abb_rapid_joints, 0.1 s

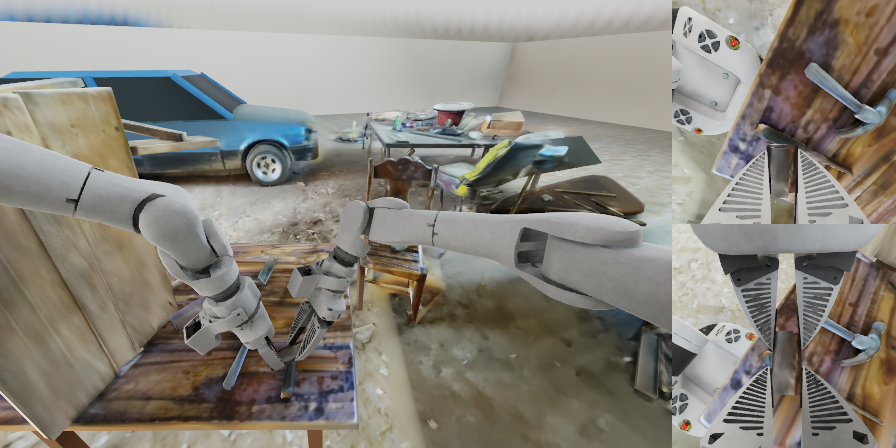R joints 25 -22 -91 -78 24 -18 68, 450 112 105, -26 43 -86, 86 51 0, 38. L joints -74 53 145 -124 86 -42 -2, 424 160 108, 14 -22 -97, 86 50 1, 35. Base. Camera 48 25 667, 87 0 -50, 0 -100 0
T_ROB_R: MoveAbsJ [25.1,-22.0,-91.0,-78.3,23.7,-18.0,67.5], vmax, fine, tool0;
T_ROB_R: g_MoveTo 38.4;
T_ROB_L: MoveAbsJ [-73.5,52.8,144.7,-124.4,85.7,-42.1,-2.1], vmax, fine, tool0;
T_ROB_L: g_MoveTo 35.0;
Set_base [0.0,0.0,0.0];

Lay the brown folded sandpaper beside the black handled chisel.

T_ROB_R: MoveAbsJ [26.4,-21.9,-93.0,-78.3,25.2,-17.7,66.5], vmax, fine, tool0;
T_ROB_R: g_MoveTo 0.0;
T_ROB_L: MoveAbsJ [-73.5,52.8,144.8,-124.4,85.6,-42.1,-2.0], vmax, fine, tool0;
T_ROB_L: g_MoveTo 0.0;
